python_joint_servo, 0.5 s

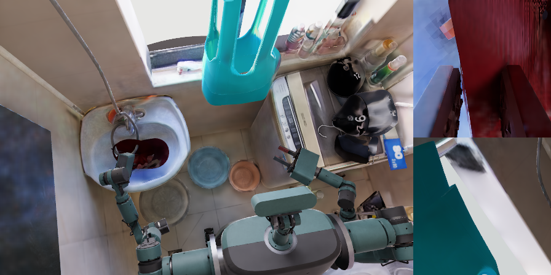R joints 112 -104 63 135 27 -60 1, 324 -124 1004, 62 78 -8, -62 55 56, 59. L joints -127 -84 78 -115 -20 109 -62, 413 504 757, 27 -19 -94, 86 -39 33, 13. Camera 158 193 2127, 24 -4 -97, -17 -99 0
right.servo_j([1.956, -1.819, 1.099, 2.348, 0.467, -1.053, 0.015])
right.gripper.move(0.059)
left.servo_j([-2.213, -1.458, 1.365, -1.999, -0.345, 1.905, -1.076])
left.gripper.move(0.013)

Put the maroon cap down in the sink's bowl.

right.gripper.move(0.060)
left.servo_j([-2.218, -1.458, 1.377, -1.943, -0.337, 1.849, -1.066])
left.gripper.move(0.000)
